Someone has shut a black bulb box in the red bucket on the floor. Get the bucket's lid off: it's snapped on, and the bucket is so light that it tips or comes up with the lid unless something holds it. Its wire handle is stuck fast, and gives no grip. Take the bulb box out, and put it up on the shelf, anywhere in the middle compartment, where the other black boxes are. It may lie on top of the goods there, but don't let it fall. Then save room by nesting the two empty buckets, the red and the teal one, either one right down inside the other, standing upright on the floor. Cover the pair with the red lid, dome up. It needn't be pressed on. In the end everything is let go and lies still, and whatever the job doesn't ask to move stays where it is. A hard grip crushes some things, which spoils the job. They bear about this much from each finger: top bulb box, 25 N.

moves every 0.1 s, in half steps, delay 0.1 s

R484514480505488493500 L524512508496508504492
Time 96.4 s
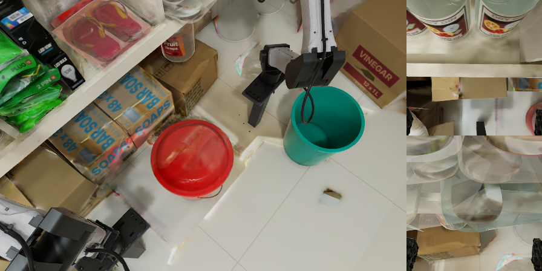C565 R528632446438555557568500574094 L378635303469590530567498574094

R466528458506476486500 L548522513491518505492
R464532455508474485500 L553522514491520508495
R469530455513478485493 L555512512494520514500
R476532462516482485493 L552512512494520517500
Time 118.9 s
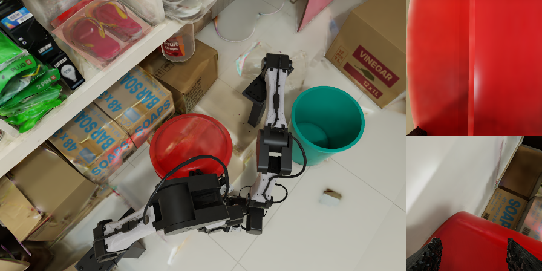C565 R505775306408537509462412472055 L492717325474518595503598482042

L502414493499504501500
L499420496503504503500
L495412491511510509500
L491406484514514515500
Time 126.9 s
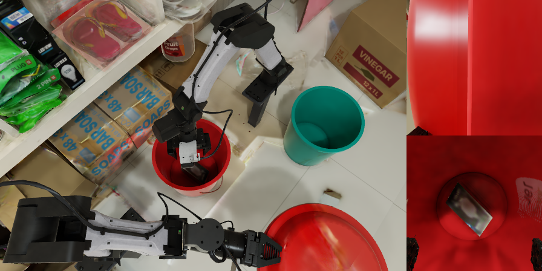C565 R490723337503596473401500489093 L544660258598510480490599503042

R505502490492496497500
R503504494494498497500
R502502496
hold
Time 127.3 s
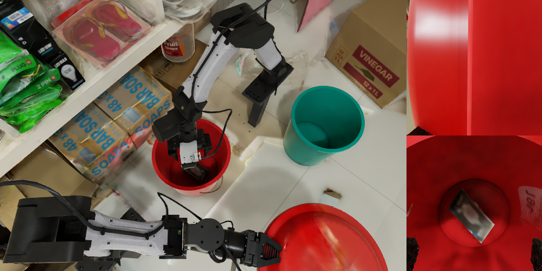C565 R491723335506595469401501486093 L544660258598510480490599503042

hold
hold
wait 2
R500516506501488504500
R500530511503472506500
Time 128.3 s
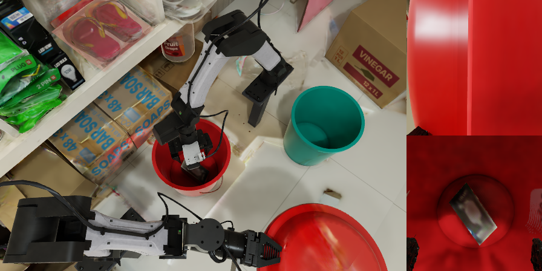C565 R492731338510595471405501469093 L544660258597511480490599503042

R491552508501448516500
R490556509501448516500
R487564509501448516500
R481570509502448517500
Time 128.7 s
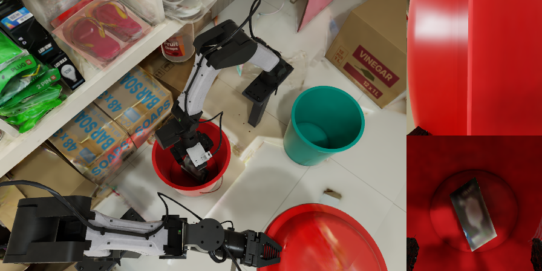C565 R494741340514596474415498447093 L544660258597511480490599503042

R476570503502458517500
R476566500501468516500
R477554499501478516500
R476544498501484513500
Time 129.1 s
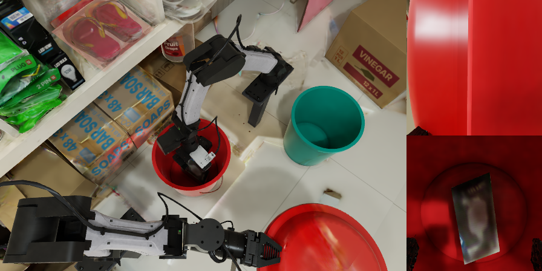C565 R495753342516596477427496432093 L544660258597511480490599503042

R475526496502490511500
R475522496501494510500
R479518498502496509500
R483520499504498507500
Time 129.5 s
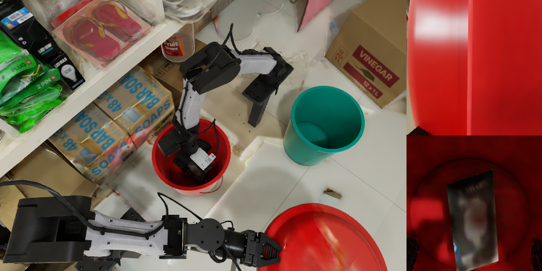C565 R494759342515596476431493428093 L544660258597511480490599503042

R484520501504498504500
R484518501504498504500
R483518499504500504500
R484518501504500504500
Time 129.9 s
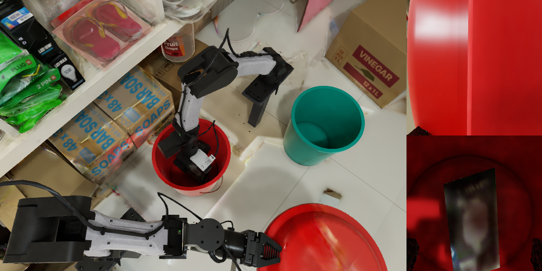C565 R493762342515596476431493428093 L544660258597511480490599503042

R487514501504500504500
R487506501504500504500
R487502501504500504500
R487500501504500504500
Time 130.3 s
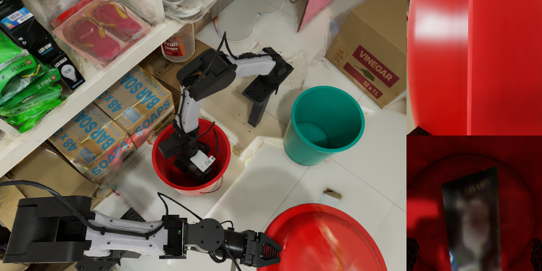C565 R493764342514596476431492428093 L544660258597511480490599503042

R487500501504500504500
R487500501504500504500
R490500501
R494500503
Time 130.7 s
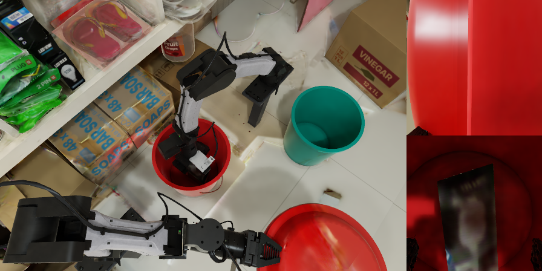C565 R492764342513596476432492428093 L544660258597511480490599503042

hold
R503500503
hold
hold
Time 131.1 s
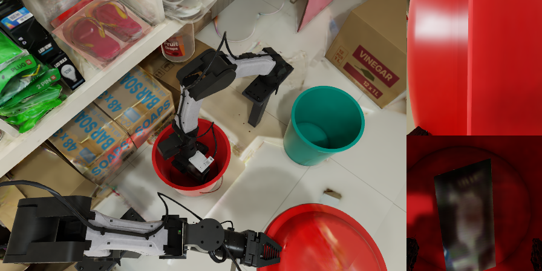C565 R491764342512597477432491428093 L544660258597511480490599503042

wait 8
R503518500
R503534500
R501548501
R500552500
R492548494
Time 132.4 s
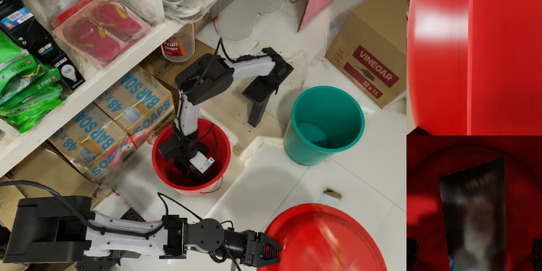C565 R493769343515597480431495427093 L544660258597511480490599503042

R484542488495500507500
R481528485494500508500
R482524487494500508495
R484520488494500508495
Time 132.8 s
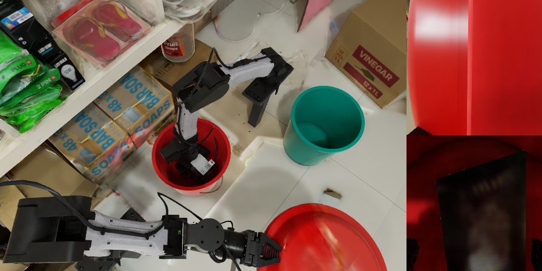C565 R494776344516597480431496427093 L544660258597511480490599503042

R484522488494500508495
R488516490495500507500
R488516490495500507495
R485516489495500507495
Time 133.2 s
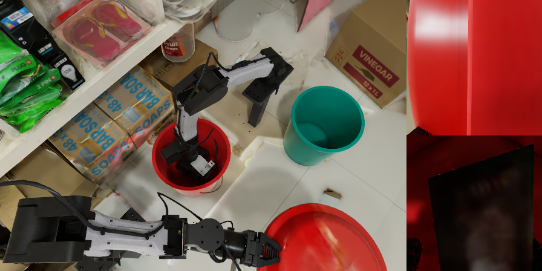C565 R493779343515597480431496427087 L544660258597511480490599503042

R485514489495500507495
R486510491495500507495
R489508491495500507495
R488508490495500507495
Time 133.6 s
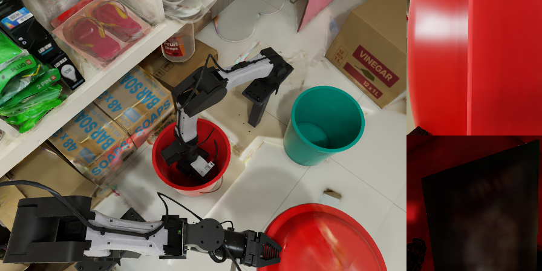C565 R493780343515597480431495427080 L544660258597511480490599503042

R489508491495500507495
R488508492497500506495
R488506492497500506495
R488506492497500506495
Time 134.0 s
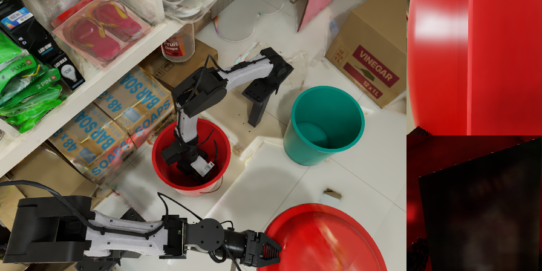C565 R493781343515597480431495427074 L544660258597511480490599503042

R492506494497500506495
R493506495497500506495
R493506495497500506495
R494504497497502503495
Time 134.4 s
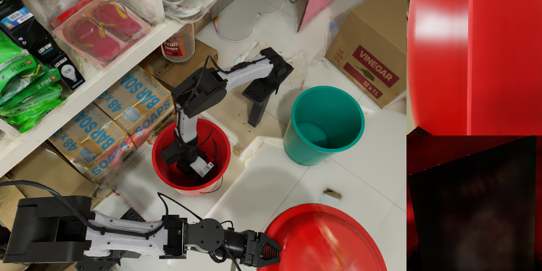C565 R492781343513597479432494427067 L544660258597511480490599503042

R497502500499500501495
R500502500500500500495
R501500501500500500495
R500500500500500500495
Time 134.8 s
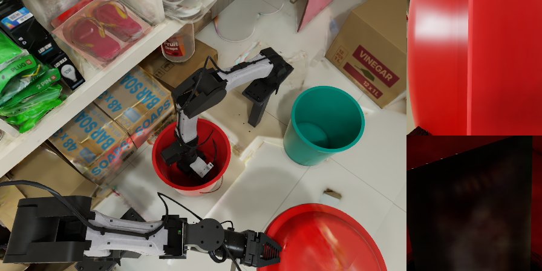C565 R492782342512597478432492427061 L544660258597511480490599503042

R500500500500500500495
R500500500500500500495
R500500500500500500495
R500500500500500500495
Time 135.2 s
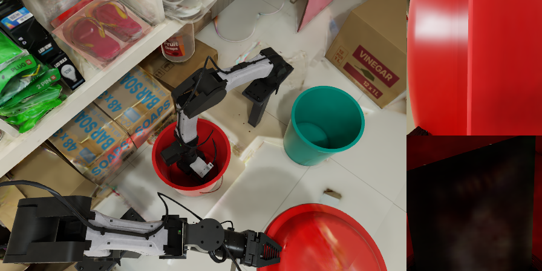C565 R491782342512597478432492427056 L544660258597511480490599503042

R500500500500500500495
R500500500500500500495
hold
R501500501500500500508
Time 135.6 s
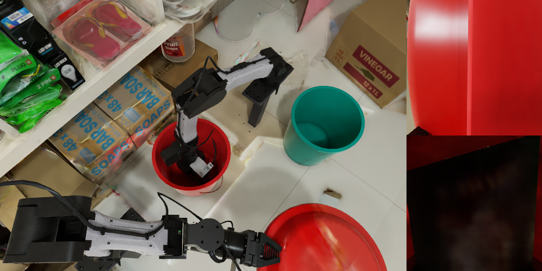C565 R491782342512597478432492427053 L544660258597511480490599503042

R500484500500502500500
R500468500500504500500
R501440501500518500500
R500410500500532500500
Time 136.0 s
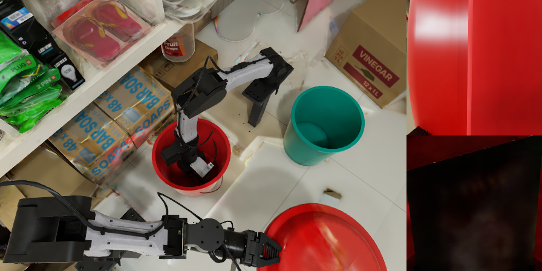C565 R493782343513597479431493428053 L544660258597511480490599503042

R484374488497546503500
R460352471494552508500
R456338467494558511500
R467338476495560507500
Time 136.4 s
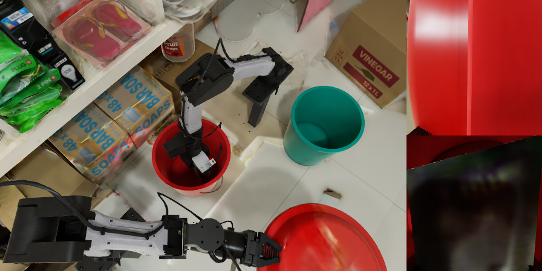C565 R494767345510597478418495442053 L544660258597511480490599503042

R473342492497560503500
R472348504497560497500
R468352513497560494500
R468354521499560493500
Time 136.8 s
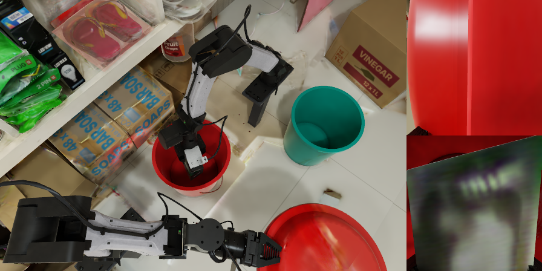C565 R488745342499596473406490466053 L544660258597511480490599503042

R467354533499560493500
R466354537497560494500
R460352539496560498500
R452348539494560500500
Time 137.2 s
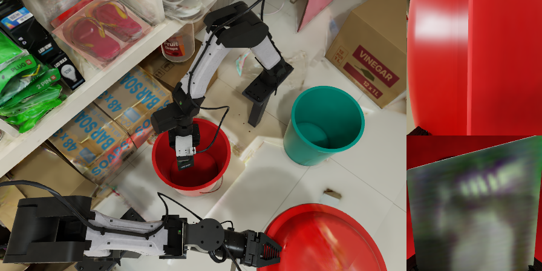C565 R484729345495596473401492490053 L544660258597511480490599503042

R446346542493560504500
R446346547493560504500
R451348553493560504500
R455348555491558505500
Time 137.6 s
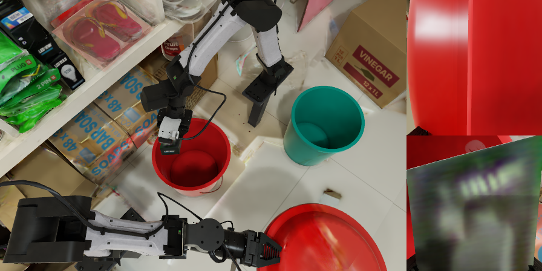C565 R475708352486595474403491522053 L544660258597511480490599503042

R458348558493558507500
R461346558491558508500
R464346558490558509500
R466344558491558511500
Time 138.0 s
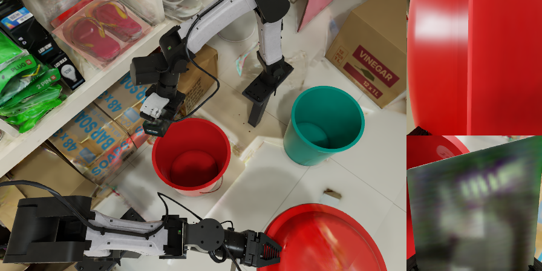C565 R467691360478595476412491547053 L544660258597511480490599503042

R471344557490558512500
R474344557490558512500
R478344561488558514500
R479344566489558515500
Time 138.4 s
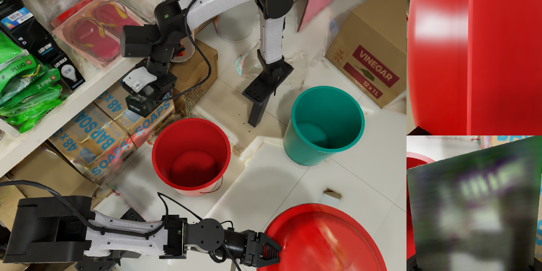C565 R461675366470593479426491567053 L544660258597511480490599503042

R482346569489558518500
R484350569489558518500
R484360572489558518500
R481368577489558518500
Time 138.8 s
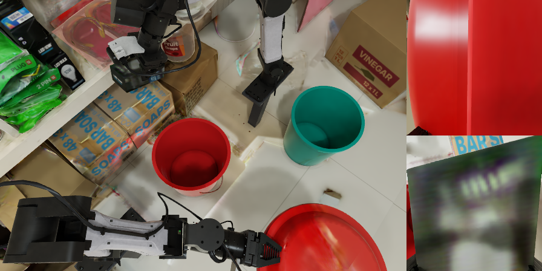C565 R454655375459590485449492586053 L544660258597511480490599503042

R474388581489558515500
R467410585491560514500
R460440586491558511500
R458456585491554508500
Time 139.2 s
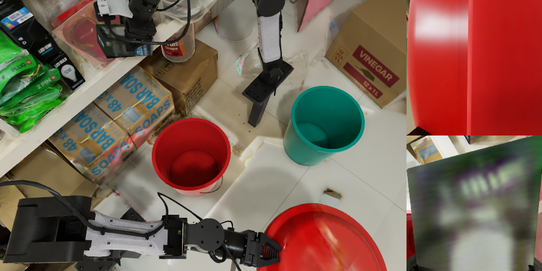C565 R448638386449586492475494597053 L544660258597511480490599503042

R466462569494544508500
R463466569494542511500
R460470572495542513500
R462472568495538513500
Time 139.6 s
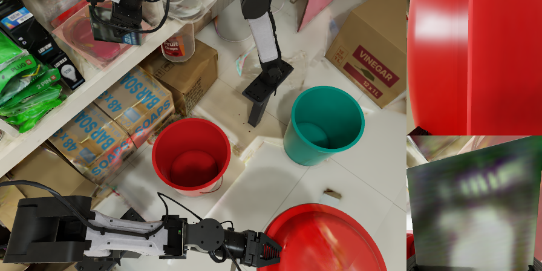C565 R441637396448585500495497600053 L544660258597511480490599503042

R453482573497540514500
R456490570498538513500
R458490566498536513500
R464484555499530514500
